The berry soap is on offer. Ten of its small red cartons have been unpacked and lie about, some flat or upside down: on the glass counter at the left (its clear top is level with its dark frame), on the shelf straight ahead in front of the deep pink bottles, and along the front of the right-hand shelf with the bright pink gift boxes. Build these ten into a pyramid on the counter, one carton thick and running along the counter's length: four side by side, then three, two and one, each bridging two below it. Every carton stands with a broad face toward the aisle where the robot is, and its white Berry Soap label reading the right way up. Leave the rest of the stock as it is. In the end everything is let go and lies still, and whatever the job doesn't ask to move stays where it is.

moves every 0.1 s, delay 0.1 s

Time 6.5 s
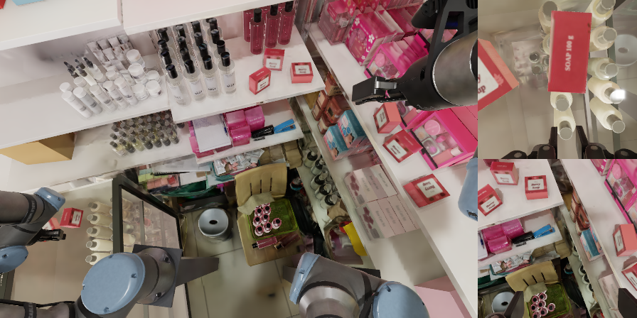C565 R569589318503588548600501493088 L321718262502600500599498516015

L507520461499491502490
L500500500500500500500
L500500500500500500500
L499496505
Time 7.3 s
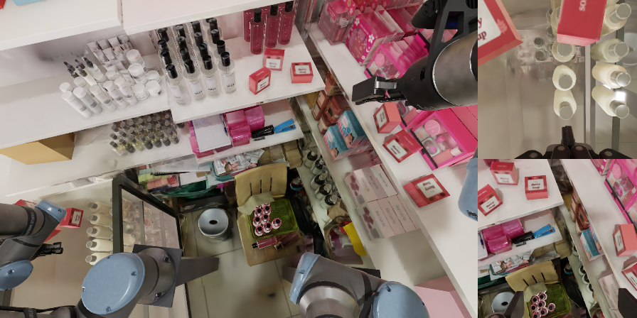C565 R569589318503588548600501493088 L323720253500600500597500523000

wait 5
L499493515500502500540
L497486529500504500540
L494474553500508500540
L490464573500510500540
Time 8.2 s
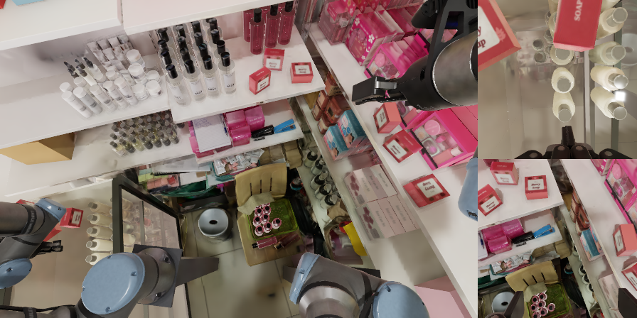C565 R569589318503588548600501493088 L323719256500600500598500522005

L489461580500512500540
L490461582500512500535
L492473569501510500522
L494485556501508500522
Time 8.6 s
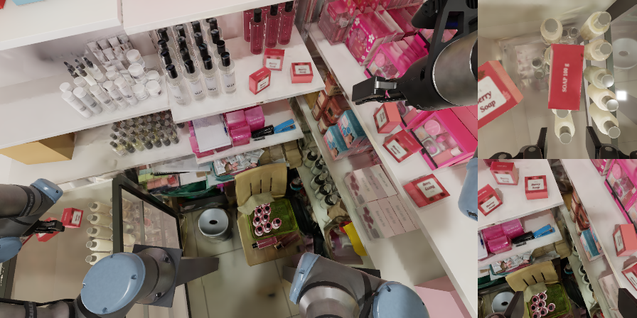C565 R569589318503588548600501493088 L320710273501600500599500513043

L496493537501505500514
L497498523
L499500512
L499501506
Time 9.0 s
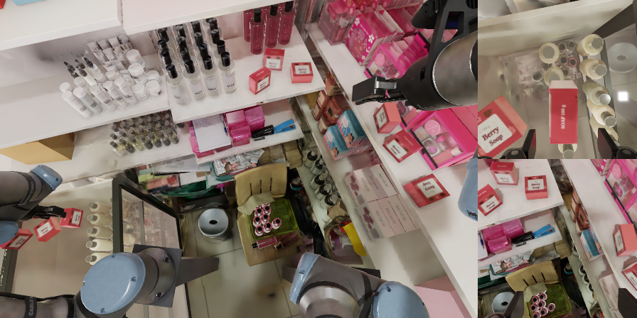C565 R569589318503588548600501493088 L319707284500600500600500507061

L499501503
hold
hold
hold
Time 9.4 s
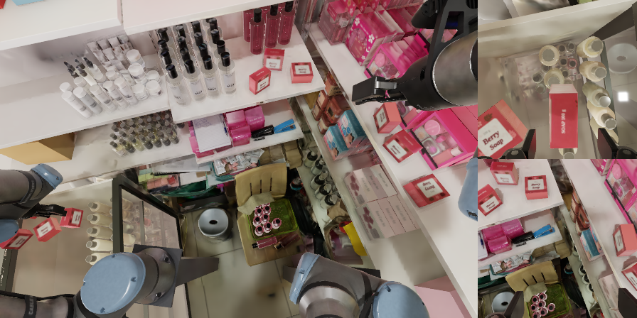C565 R569589318503588548600501493088 L319708285501600500600499507061

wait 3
L500513499
L500526499499500501500
L499538499
L500547498
L500545498
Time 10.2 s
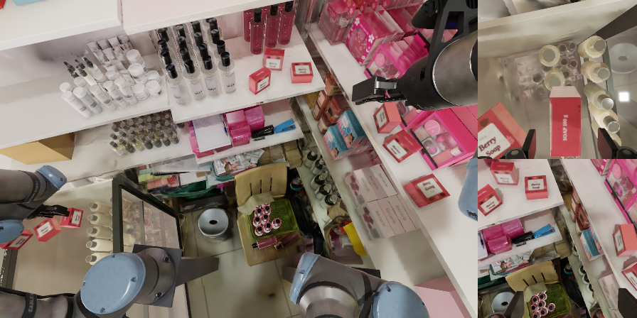C565 R569589318503588548600501493088 L319713285500600500600500507061

L500541498
L501534499
L501527499
L500518499500500500460
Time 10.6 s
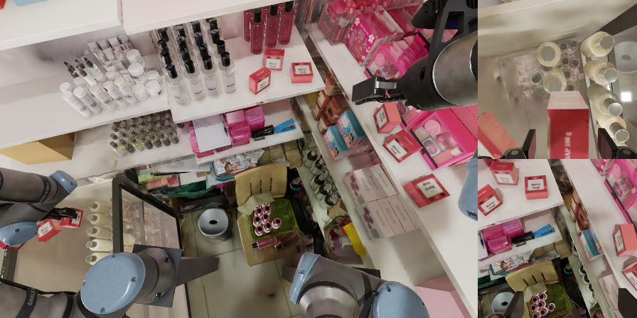C565 R569589318503588548600501493088 L319723285500600500600500507061

L500510500500500500460
L499505500500500500460
hold
L499500500500500500460
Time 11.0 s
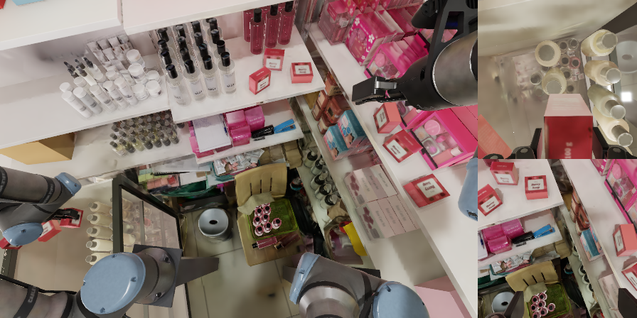C565 R569589318503588548600501493088 L319726285500600499600500507042

L500500500500500500465
L500500500500500500469
L500500499500500500469
L500488499500500500469
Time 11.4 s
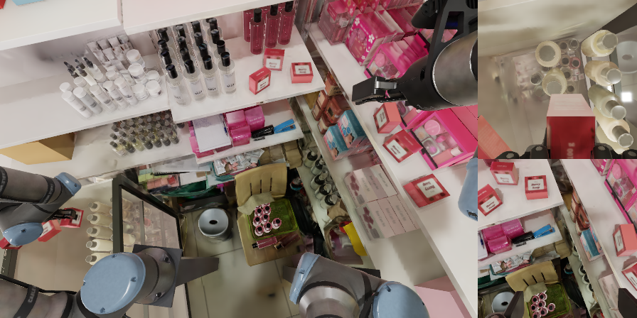C565 R569589318503588548600501493088 L319726285500600500600500507030

L500477499
L502472486500498500490
L503471474500496500490
L507477451500493500490
L510484431500490500490
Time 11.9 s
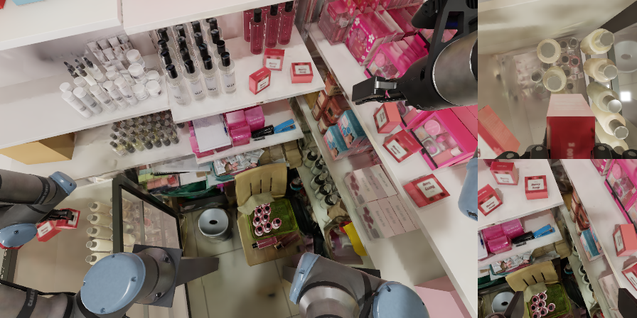C565 R569589318503588548600501493088 L319722283500600499600500508030

L512492419500488500490
L513498413500486500490
L512504422500487500490
L511509433500489501490
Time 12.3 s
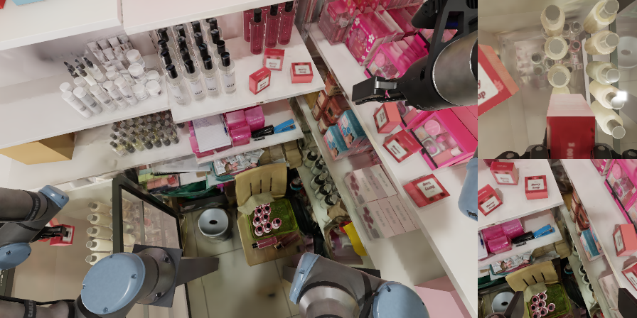C565 R569589318503588548600501493088 L321719264501600499598500518030

L508515453500492501490
L505519470500495501490
L503519482
L502518491
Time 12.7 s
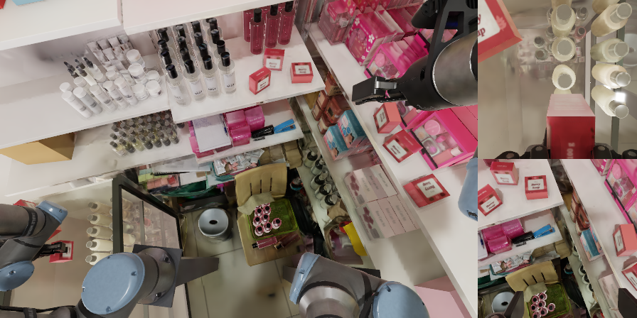C565 R569589318503588548600501493088 L323721252500600499597500525030

L501514495
L501511497
L501507498499500500523
L500505499499500500523
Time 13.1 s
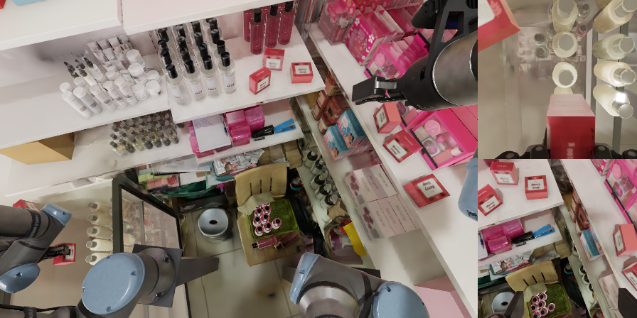C565 R569589318503588548600501493088 L324725250500600499597500526030

L500503499499500500523
L500502500500500500523
L499501500500500500521
L500500500500500500505
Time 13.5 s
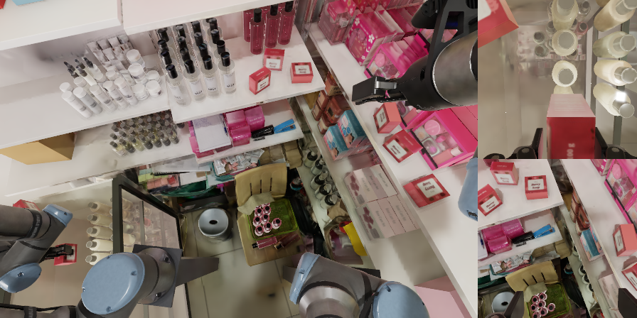C565 R569589318503588548600501493088 L324726250500600499597500526048

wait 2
L500485500
L500471500
L495458506501498500500
L490451512503496501500
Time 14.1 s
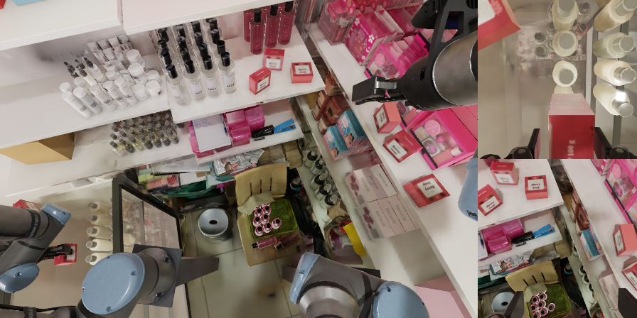C565 R569589318503588548600501493088 L324724250500600499597500526053

L473452526505490502508
L457454539507485503508
L439463550509479505508
L426471558510476506508
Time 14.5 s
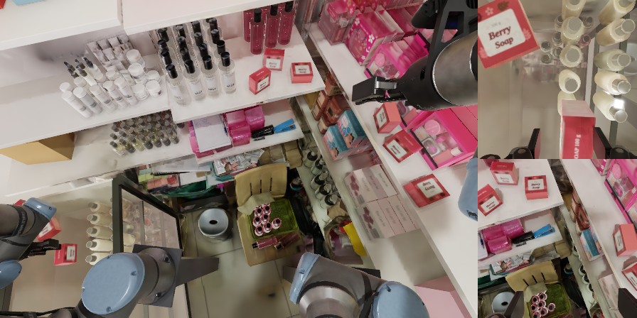C565 R569589318503588548600501493088 L318713255499600502594501533056

L417479563510473506500
L412486565510472506500
L410491566510471506500
L409494566510471507500
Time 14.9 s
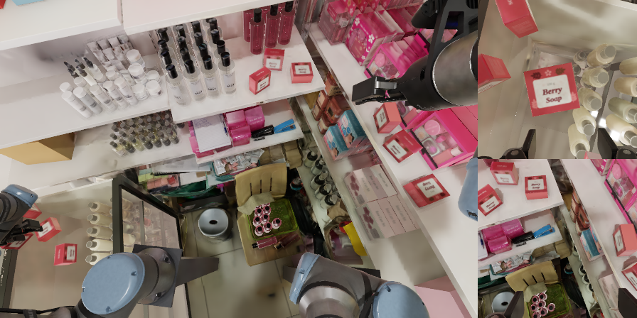C565 R569589318503588548600501493088 L299707269492599509585502552061

L417497560510474506500
L425499555509476506500
L442506543507482505500
L456512534505487503500
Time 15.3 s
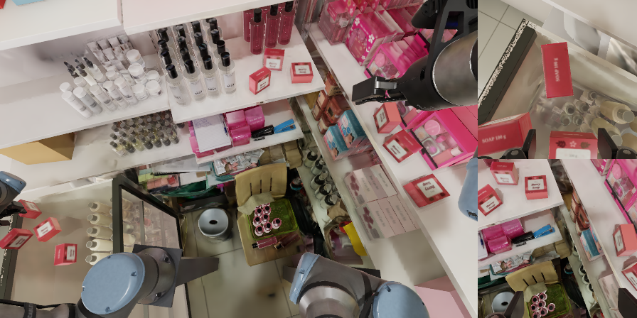C565 R569589318503588548600501493088 L280706282485598514573502569061

L472512522503492502500
L483509513502495501500
L491506507
L496503503
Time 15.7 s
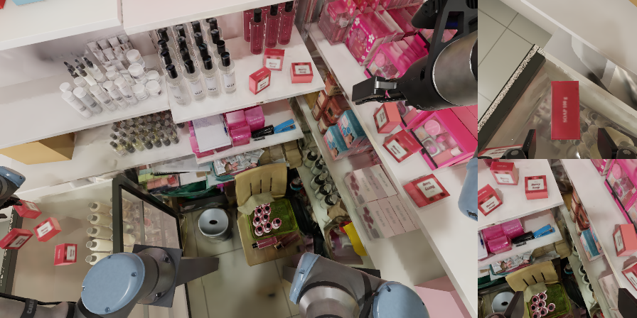C565 R569589318503588548600501493088 L270708290481597516565500576061

L498502502
hold
hold
hold
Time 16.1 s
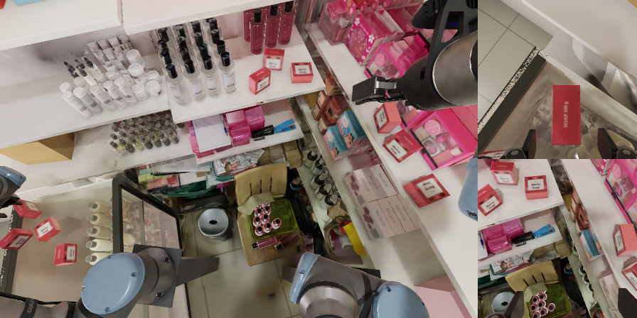C565 R569589318503588548600501493088 L269709291480597516564500577061

L498512503
L496524505500501500500
L494535507
L492543508
L493542507
